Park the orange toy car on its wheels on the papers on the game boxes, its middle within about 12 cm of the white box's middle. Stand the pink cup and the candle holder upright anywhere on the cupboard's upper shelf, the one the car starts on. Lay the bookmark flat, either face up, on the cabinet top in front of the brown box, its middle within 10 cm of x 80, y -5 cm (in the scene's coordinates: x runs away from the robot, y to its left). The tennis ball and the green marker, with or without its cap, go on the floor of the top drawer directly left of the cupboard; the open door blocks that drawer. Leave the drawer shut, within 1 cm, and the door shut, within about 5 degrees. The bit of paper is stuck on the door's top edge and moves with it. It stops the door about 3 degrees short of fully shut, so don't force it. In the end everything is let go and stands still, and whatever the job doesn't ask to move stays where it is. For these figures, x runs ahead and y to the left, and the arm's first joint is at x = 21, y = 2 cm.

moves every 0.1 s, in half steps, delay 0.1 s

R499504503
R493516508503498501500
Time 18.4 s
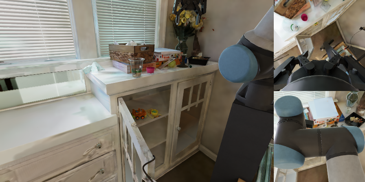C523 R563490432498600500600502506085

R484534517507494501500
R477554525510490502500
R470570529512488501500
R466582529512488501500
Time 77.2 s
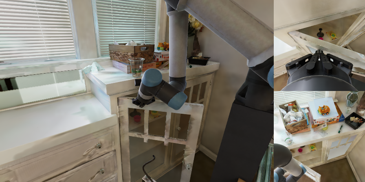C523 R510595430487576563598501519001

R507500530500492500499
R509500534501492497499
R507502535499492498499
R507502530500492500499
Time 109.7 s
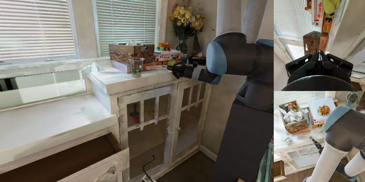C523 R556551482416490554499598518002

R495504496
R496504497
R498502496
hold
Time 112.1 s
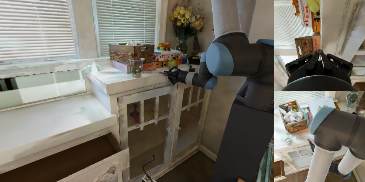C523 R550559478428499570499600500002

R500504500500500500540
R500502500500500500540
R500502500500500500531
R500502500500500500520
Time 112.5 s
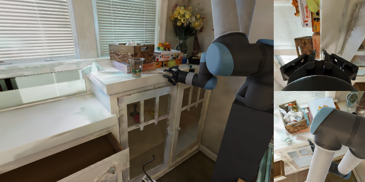C523 R550560478428499570499600500031

R500502500500500500508
hold
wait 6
R518484484
R536468465
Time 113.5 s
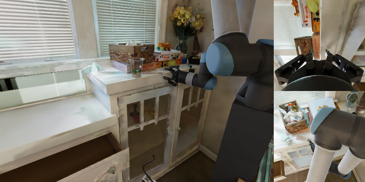C523 R550560478428499570499600500045

R550432483498496501513
R550410510496490502513
R548390540496486505527
R543392547494486505516
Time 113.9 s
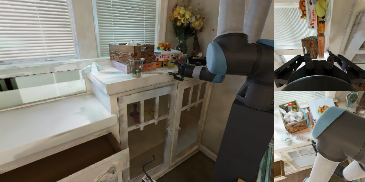C523 R558548476426500567499600498057

R538392555494486505527
R538394555494486505516
R526432536497492504513
R513470516
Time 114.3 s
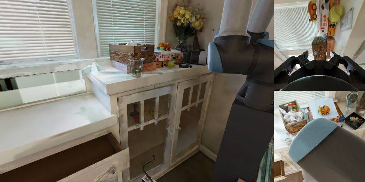C523 R565529486420500560495600494084

hold
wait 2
R497498499502498499500
R492494497504492498500
R483490493508484498500
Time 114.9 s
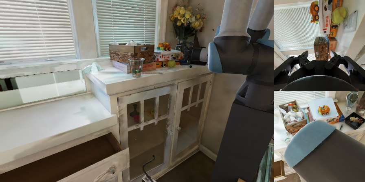C523 R565527487419500559495600494085

R473488487512476496500
R465490480515470494500
R459492474518462491500
R457500470519456485500
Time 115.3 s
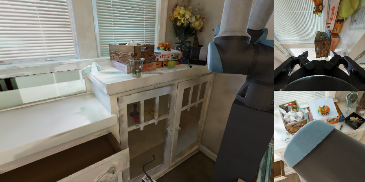C523 R561525484411498546499600502085

R457508466521452480500
R464520465522450473500
R471534466521450466500
R482548474522452459500
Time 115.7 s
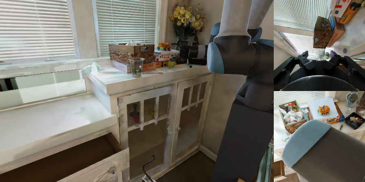C523 R554527478402507518510598516085

R493558486523454454500
R504566500524458447500
R518570518524464442500
R528570537527474439500
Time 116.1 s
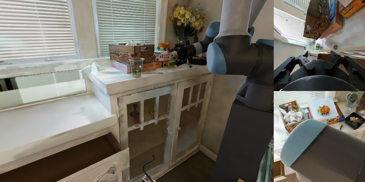C523 R553537476407536493531588536085

R540564558529482439500
R544554576531490439500
R550540591533496442500
R548524601536504443500
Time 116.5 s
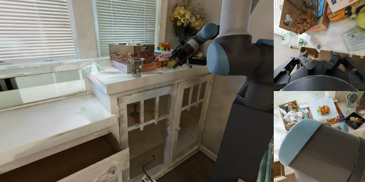C523 R561548487429570494556562555085

R549508606537508449500
R544492606535514455500
R540480599534516462500
R534472591533518469500
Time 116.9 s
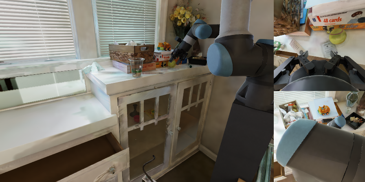C523 R570549507455588516574527561085

R528470575530516475500
R522470563524514481500
R514476544516510487500
R506486529510506493500
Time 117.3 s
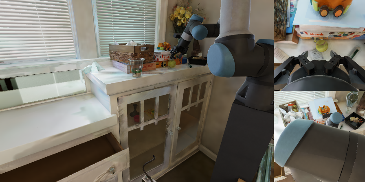C523 R575543520471589536583504556085

R501496511
R497502504
hold
hold
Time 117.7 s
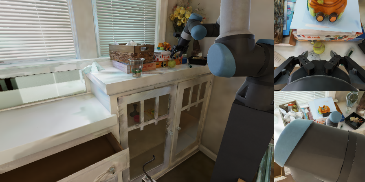C523 R576542522474588539584500554085

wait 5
R497510504
R494520510
R493530513
R494522510
R496522509
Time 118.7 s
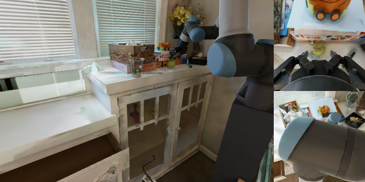C523 R575545524474588539584500555085

R495522512
R494528514
R496520509
R493520508
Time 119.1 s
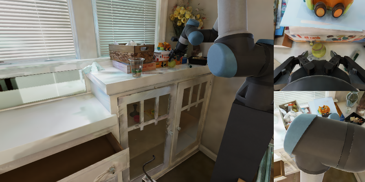C523 R574549526474588539584500555085

R494522510
R491530514
R494522510
R494516505
